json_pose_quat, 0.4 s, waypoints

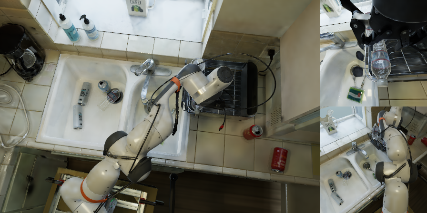R 638 -432 135, 13 12 -98, 1 -99 -12, 80. Camera 175 -305 1289, 29 6 -96, 21 -98 0
{"arm": {"position": [0.638, -0.432, 0.135], "rotation": [0.058, -0.996, -0.003, -0.065], "gripper": 0.080}}

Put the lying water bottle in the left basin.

{"arm": {"position": [0.639, -0.417, 0.096], "rotation": [0.078, -0.994, -0.010, -0.076]}}
